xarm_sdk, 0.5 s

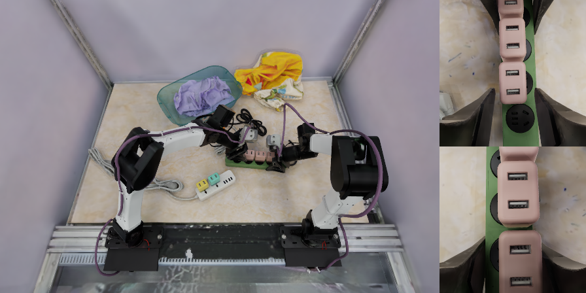R 282 -192 19, 8 83 -56, 99 -11 -1, 46. L 299 -98 70, -12 -81 -58, -99 13 2, 44. Camera -112 -22 857, 49 3 -87, 0 -100 -3
right.set_servo_cartesian([281.7, -192.0, 19.0, -179.1, -56.1, 83.0])
right.set_gripper_position(456)
left.set_servo_cartesian([299.1, -97.7, 70.2, 178.1, -54.8, -95.9])
left.set_gripper_position(431)

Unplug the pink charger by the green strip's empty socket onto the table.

right.set_servo_cartesian([278.3, -196.1, 6.7, -177.3, -52.5, 81.1])
right.set_gripper_position(10)
left.set_servo_cartesian([299.4, -113.2, 48.9, 178.9, -54.1, -95.1])
left.set_gripper_position(0)
